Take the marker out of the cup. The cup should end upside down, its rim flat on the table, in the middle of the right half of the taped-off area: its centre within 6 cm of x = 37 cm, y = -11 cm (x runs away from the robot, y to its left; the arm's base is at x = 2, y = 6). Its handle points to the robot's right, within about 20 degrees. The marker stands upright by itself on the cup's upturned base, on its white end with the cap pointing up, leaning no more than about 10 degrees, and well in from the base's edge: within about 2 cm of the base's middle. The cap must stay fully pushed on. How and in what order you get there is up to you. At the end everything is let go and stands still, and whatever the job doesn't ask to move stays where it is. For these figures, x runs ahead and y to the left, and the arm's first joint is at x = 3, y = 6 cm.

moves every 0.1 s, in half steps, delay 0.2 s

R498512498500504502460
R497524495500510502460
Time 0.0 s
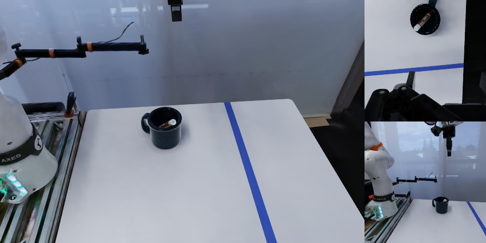C543 R501565414506600502502498600088e386486367

R493554493501522504460
R490580488501534506460
R487614483502548511468
R484638480501558513478
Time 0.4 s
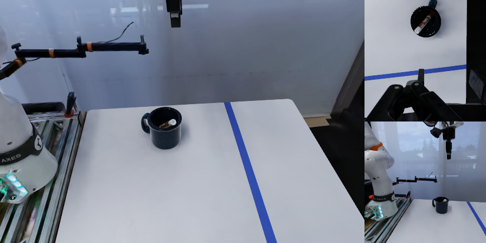C543 R500571413504600501509499600055e388486368

R482654480503566513488
R480662479505568513500
R480662479507570514500
R480658478507570514500
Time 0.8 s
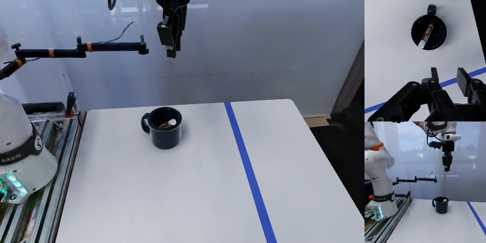C543 R498589410499600501534500594033e392485370

R482640480508564512500
R485624485508556510500
R490592490507544507500
R493566494505534505500
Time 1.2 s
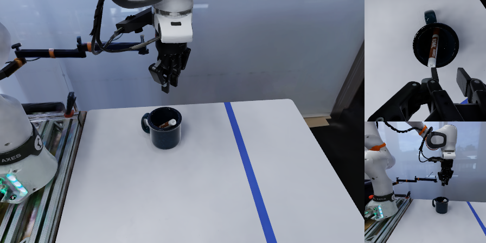C543 R495613406493600505562500578033e402484372

R498536500504522503500
R500514502502514500500
R501502504502508498500
R501498504502506498500
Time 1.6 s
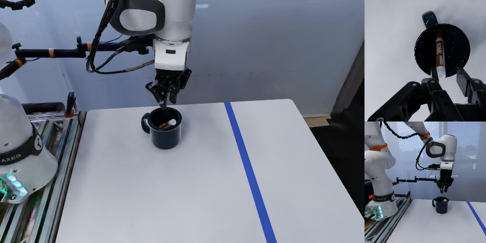C543 R494624405491599508573501568033e410485372

R499498504
hold
hold
hold
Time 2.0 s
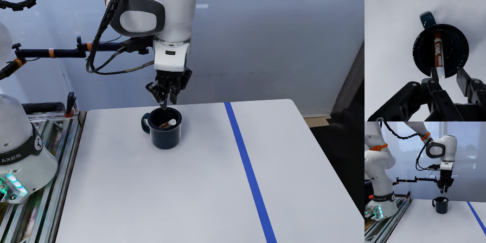C543 R494624405491599509574500567033e411485372

hold
R498496498
R500496498
R500496498
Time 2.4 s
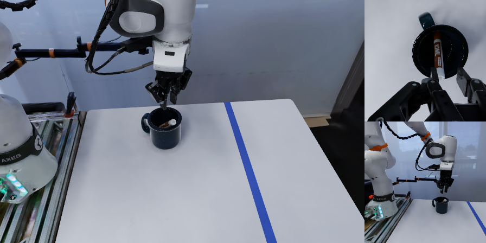C543 R494624405492599510575500566033e411485373

R498496498
hold
hold
hold
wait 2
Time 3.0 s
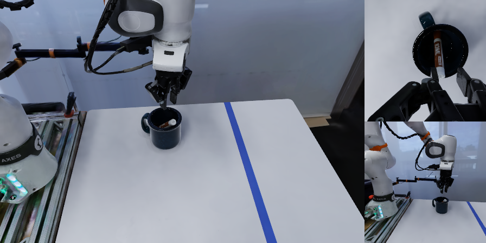C543 R494623405492599509575500566033e410485372

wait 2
R500510502
R500518502
R499544504
R498566508
R498592510
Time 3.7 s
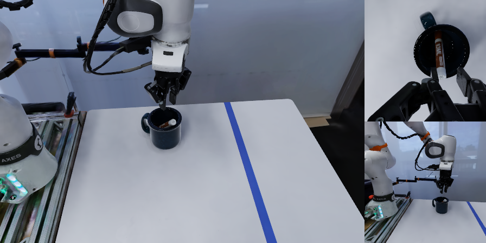C543 R493624405492599509575500566033e411485373

R497608514
R499602514
R501592515
R503568513
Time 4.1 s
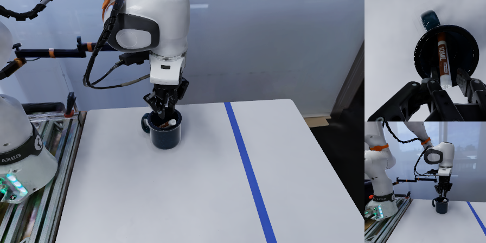C543 R492634405493599509575499566033e418486373

R506548511
R510530510
R512518511
R512512511
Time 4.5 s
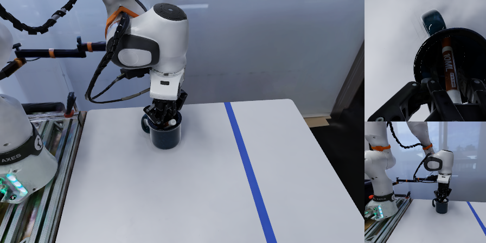C543 R491643405492599510576499565033e428488374

R512510511
R510510510
R509510508
R505510507
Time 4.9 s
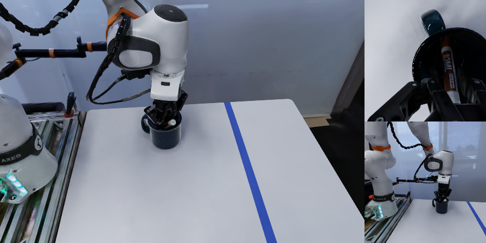C543 R491643406492599510576499565033e429488374

R503508505
R502504500
hold
R501498496
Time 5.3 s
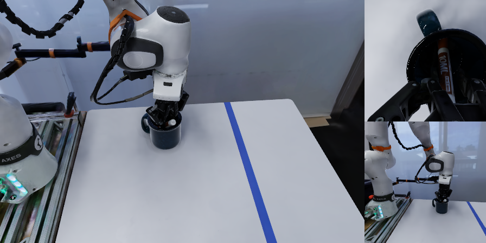C543 R492645407492599510575500566033e431489374

R501496496
R499496496
R498496498
R498496498
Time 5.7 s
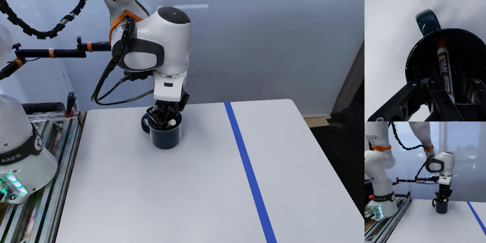C543 R492645407492599510575500566033e432490374

R498496498
R498496498
R498496498
R498496498500500500467
R498496498500500500467
R498496498500500500470
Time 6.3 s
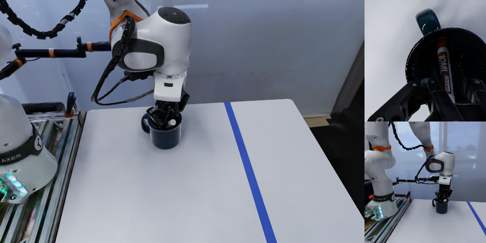C543 R492645407492599510575500566031e432490374

R498498498500500500481
R496498499500500500483
R496500499500500500483
R496500499500500500483
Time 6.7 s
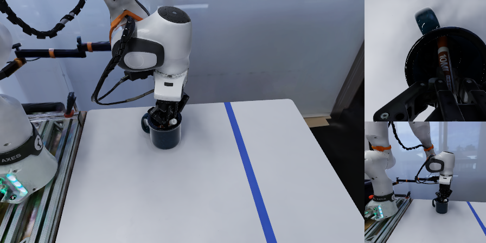C543 R493645407492599510575500566017e431489374

R496500499
R496500499
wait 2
R500488498
R502478498
R506448493
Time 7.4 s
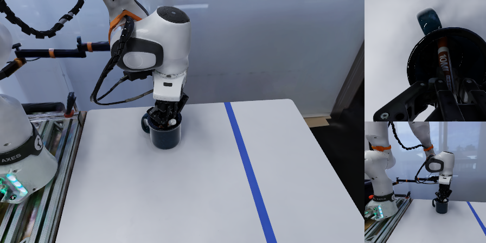C543 R492645407492599509575500566017e430489374

R508422489
R514390482
R519366479
R532368474505502503490
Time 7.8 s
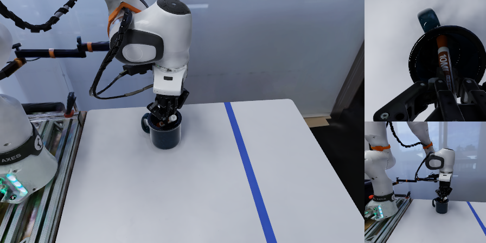C543 R493637406492599509575500566017e422487373

R539380469509506506490
R564424458521514515490
R585466452530522523490
R614520442543530531490
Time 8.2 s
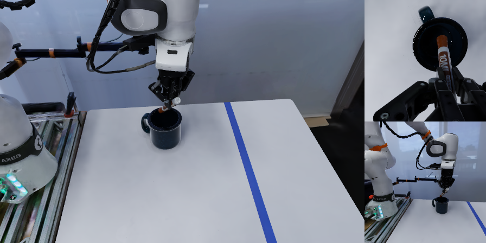C543 R496620402492599510577500564017e411485371

R640564437552536535490
R654602438558538536490
R662628440560540535490
R659644443561538531490
